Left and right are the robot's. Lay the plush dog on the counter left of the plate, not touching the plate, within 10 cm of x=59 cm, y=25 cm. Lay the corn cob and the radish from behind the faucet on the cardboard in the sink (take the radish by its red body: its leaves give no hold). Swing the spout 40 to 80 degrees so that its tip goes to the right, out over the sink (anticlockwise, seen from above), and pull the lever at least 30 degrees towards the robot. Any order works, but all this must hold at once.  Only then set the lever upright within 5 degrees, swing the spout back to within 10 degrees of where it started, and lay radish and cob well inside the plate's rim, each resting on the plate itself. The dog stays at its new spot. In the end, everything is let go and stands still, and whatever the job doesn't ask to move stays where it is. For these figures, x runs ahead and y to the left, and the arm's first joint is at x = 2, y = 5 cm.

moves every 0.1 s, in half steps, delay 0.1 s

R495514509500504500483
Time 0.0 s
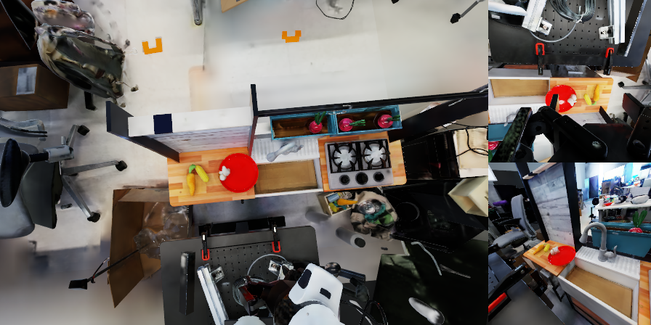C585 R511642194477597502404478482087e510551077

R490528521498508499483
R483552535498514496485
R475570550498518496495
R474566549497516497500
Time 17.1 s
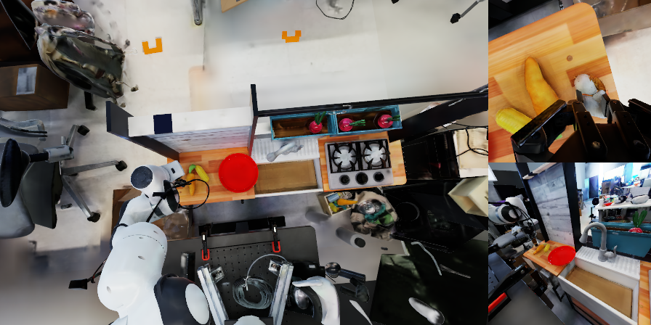C585 R422755253500600500403500526028e457605182

R501498498498500499523
R501498498498500499523
R501498498498500499523
R501498498498500499515
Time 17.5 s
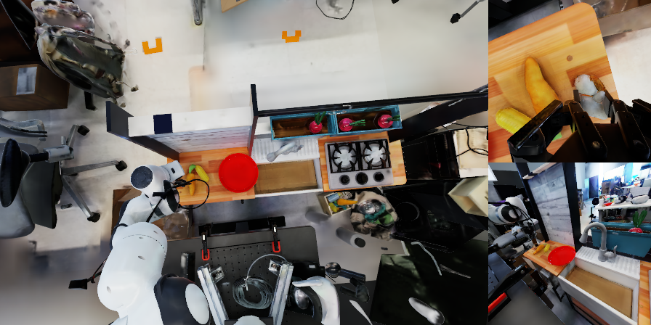C585 R422755253500600500403500526039e457605182

R501498498498500499507
hold
hold
hold
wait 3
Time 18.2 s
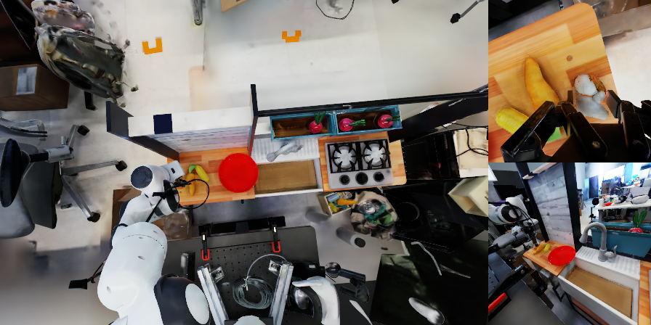C585 R422755253500600500403500526050e457605182

hold
R501480498
R501462498
R511432499501498498500
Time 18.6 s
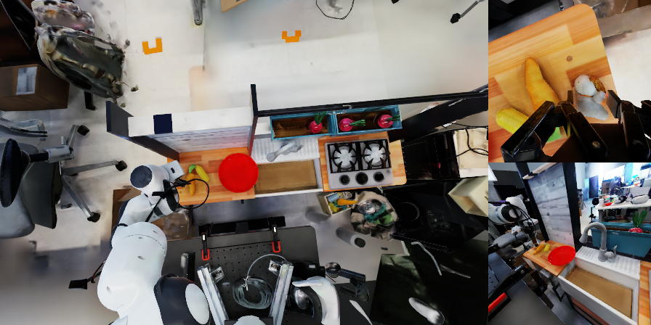C585 R422755253500600499403500526050e457605182

R521406497501496498500
R538416493503480500500
R550432488504464498500
R563460486504454498500
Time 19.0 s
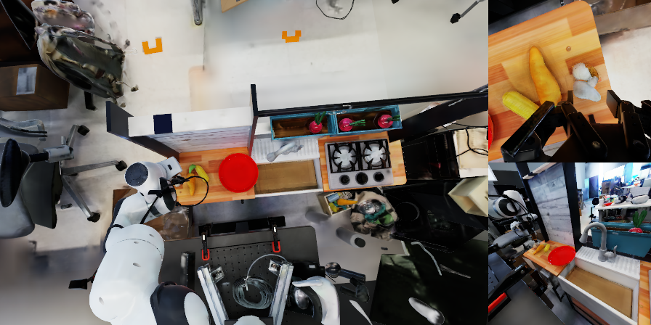C585 R423746256500600501402500521050e458599182

R570480487506448500500
R570492492507446501500
R566496494507446504500
R562494496508446507500
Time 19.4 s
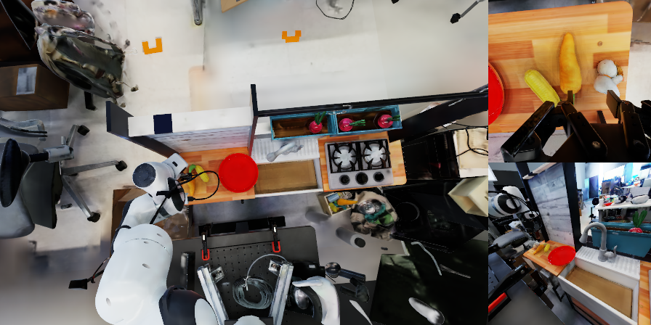C585 R433744256502600502400502495050e463594183

R556492496508446507500
R555490498509444508500
R552488498510446506500
R535486493508460507500
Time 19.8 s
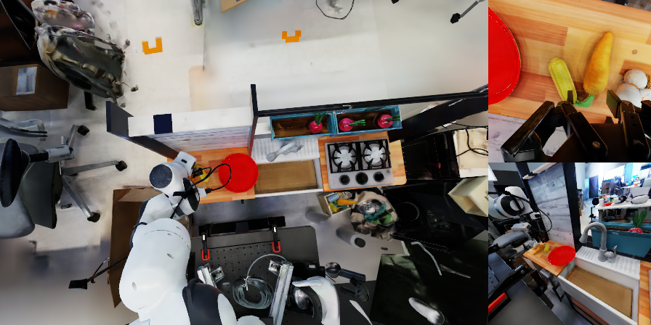C585 R443746258501600505405503468050e469593186

R529486491506466505500
R521484491506468505500
R518484492508470507500
R514484491506478508500
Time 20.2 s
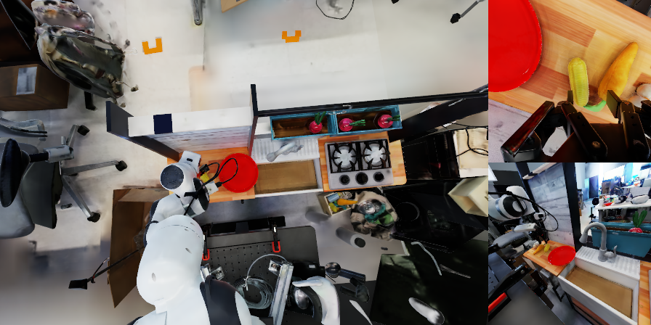C585 R449746259500600507413503451050e475593188

R512484489505480507500
R511484491505482507500
R509484492506482505500
R509484492506484505500
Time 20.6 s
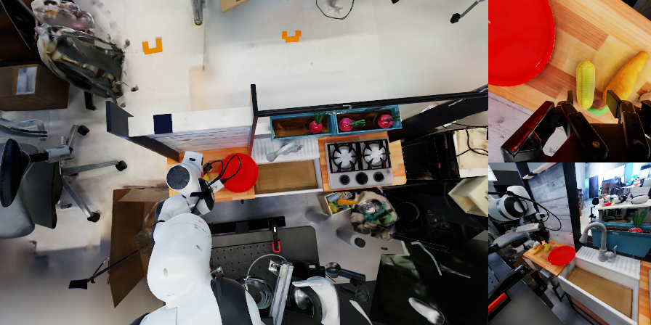C585 R452746260499600507419503442050e478593189

R509484492506484505500
R508484491506484508500
R504484490505488507500
R501484490505494507500
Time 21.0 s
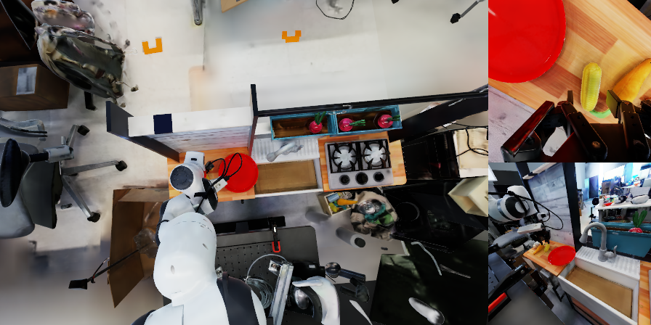C585 R454747260498600508423504436050e480593190

R495482490505496507500
R491482489505498507500
R491482489505498507500
R494482489505498507500
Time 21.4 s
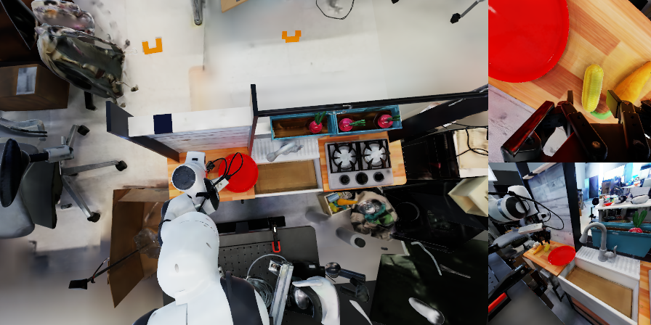C585 R454747260497600508424503435050e481592190

R496484489
R501488490
R502494494
hold
